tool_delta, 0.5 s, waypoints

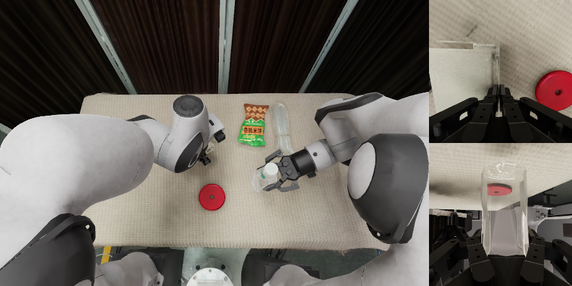R 154 749 194, -89 34 -31, 33 -1 -94, 50. L -63 781 285, 0 100 -1, 57 -1 -82, 3. Camera 876, -1 92 40, 100 1 0

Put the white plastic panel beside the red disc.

R500500500500500500460 L382555522501501449497
